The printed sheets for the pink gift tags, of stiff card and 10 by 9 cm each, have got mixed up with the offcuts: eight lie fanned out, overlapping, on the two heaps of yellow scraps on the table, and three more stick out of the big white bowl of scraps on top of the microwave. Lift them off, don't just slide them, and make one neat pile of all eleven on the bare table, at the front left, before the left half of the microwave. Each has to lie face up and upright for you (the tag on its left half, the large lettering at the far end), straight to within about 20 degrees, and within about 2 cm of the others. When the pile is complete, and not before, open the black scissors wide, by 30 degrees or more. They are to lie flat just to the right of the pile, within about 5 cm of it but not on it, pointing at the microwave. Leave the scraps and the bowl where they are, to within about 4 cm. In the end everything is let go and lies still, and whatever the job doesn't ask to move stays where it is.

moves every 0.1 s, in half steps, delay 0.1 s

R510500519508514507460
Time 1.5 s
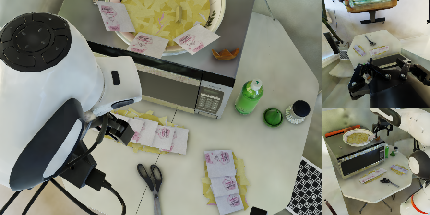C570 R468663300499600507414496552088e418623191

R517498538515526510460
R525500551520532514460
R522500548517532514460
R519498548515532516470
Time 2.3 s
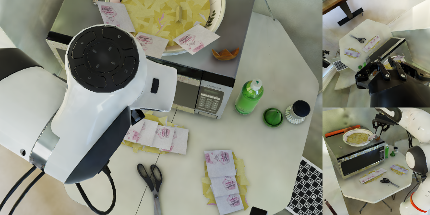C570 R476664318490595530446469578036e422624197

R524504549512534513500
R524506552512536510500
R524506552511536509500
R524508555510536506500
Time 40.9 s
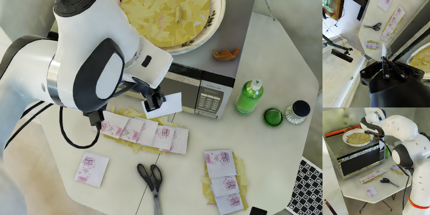C570 R495691322532594493480515597002e426630217

R451536468495512493499
R450538473498510493499
R450540478501510496499
R450542481503510497499
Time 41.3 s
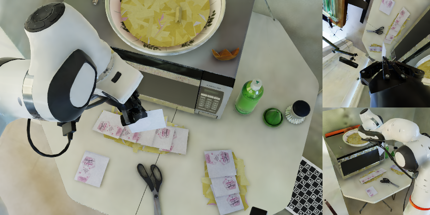C570 R484699316536592487488518598002e423628211

R455542482503510497499
R453544484503510497499
R451548487504510498499
R454546489507510501499
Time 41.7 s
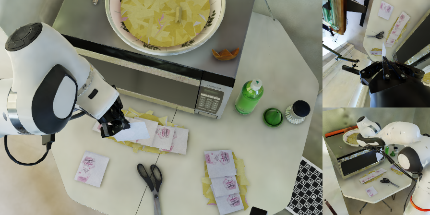C570 R474708313536592486496517598002e421626207

R455548491508510499499
R454550492510508501499
R453552494510508501499
R457550495509510502499
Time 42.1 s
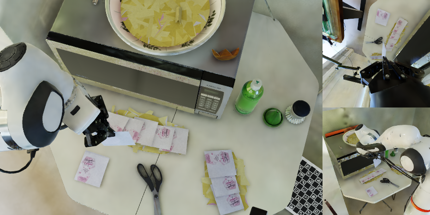C570 R464719311535593489502511599002e419625204

R459552496509510502499
R456554499510510503499
R459556499513508503499
R462554499513508503499
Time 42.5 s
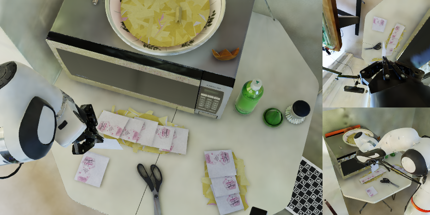C570 R455730310533594493508505600002e418625203

R463556497511510502499
R466558500511510502499
R468560504511508502499
R470562504510508503499
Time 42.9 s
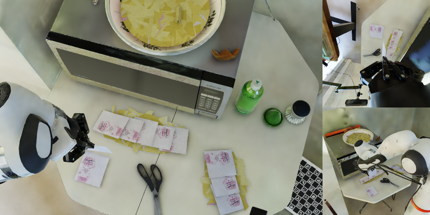C570 R447741309531595499515497599002e418625204

R473564503509510502499
R474564506511510502499
R478566505510510501499
R479566503510510501499
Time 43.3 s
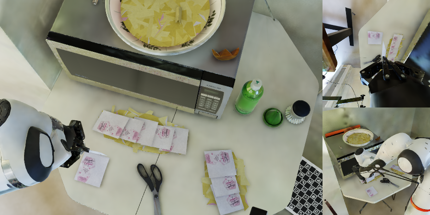C570 R441755310529596503521490597002e418627209

R485566505508510499499
R488568508508510499499
R493570505506510500499
R498568506506510500499
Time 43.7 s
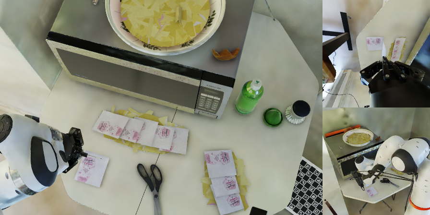C570 R438769309529595507528485595002e418629216

R500560506504506498499
R502550507
R505534507
R505524507
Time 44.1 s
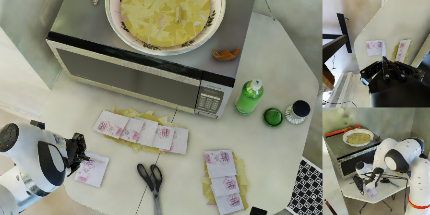C570 R437780309530595507531483594002e418633225

R501508496500500500514
R496500486500500500512
R489514464500502500519
R485532450501502498510
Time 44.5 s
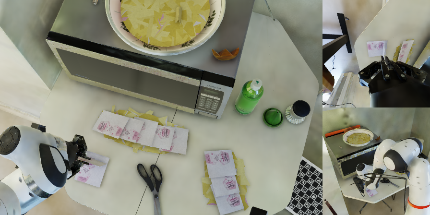C570 R436783307530595507531483594014e417634226

R488534458501500498508
R495544478503500500510
R502556489502502501509
R498560487500500500508
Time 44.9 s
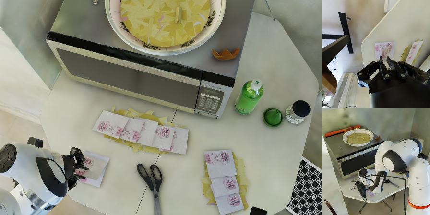C570 R434790299530595508531483594028e416635227

R500548500501500498505
R504536511503500497505
R501524496e467516520
R499506483e466502503
